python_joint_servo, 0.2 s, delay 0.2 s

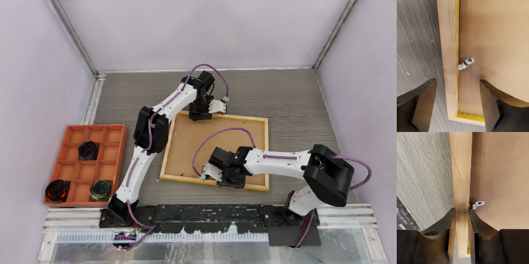R joints 60 87 47 -44 0 -22, 120 -114 24, 4 10 -99, 99 -13 2, 15. L joints -33 144 129 -63 3 64, 452 43 34, 15 -16 -98, -98 10 -17, 54. Camera -172 15 954, 50 2 -87, -1 -100 -2
right.servo_j([1.047, 1.524, 0.815, -0.762, -0.007, -0.385])
right.gripper.move(0.015)
left.servo_j([-0.577, 2.506, 2.257, -1.106, 0.052, 1.115])
left.gripper.move(0.054)

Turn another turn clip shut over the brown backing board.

right.servo_j([1.098, 1.545, 0.841, -0.755, -0.041, -0.385])
right.gripper.move(0.000)
left.servo_j([-0.557, 2.495, 2.286, -1.203, 0.076, 1.130])
left.gripper.move(0.060)
